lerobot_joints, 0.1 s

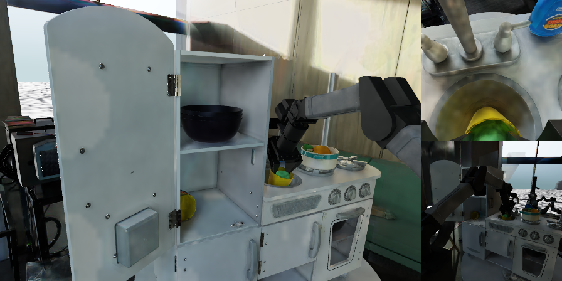R joints -19 147 132 -40 1 1, 563 -198 19, 53 -20 -82, -35 -94 0, 47. Camera 45 476 323, 78 -58 -23, -59 -81 3
{"j1.pos": -19.2, "j2.pos": 147.4, "j3.pos": 131.9, "j4.pos": -39.8, "j5.pos": 0.9, "j6.pos": 0.9, "grip.pos": 63}

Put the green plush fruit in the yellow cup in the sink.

{"j1.pos": -18.7, "j2.pos": 147.4, "j3.pos": 133.4, "j4.pos": -37.5, "j5.pos": 0.6, "j6.pos": 0.4, "grip.pos": 57}
